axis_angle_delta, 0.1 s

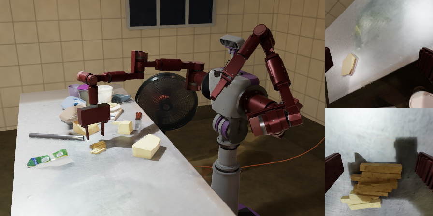R 685 -214 45, 2 0 -100, -97 -22 -2, 78. L 362 380 394, 65 1 -76, -48 -77 -42, 92. Base. Camera 1047 1410 789, -39 -85 -34, -91 42 0

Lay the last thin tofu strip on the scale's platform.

right position: -0.3 1.6 -0.8; rotation: 0.27 0.72 -0.64 1.4; gripper: 7.9
left rotation: 0.33 0.45 -0.83 0.1
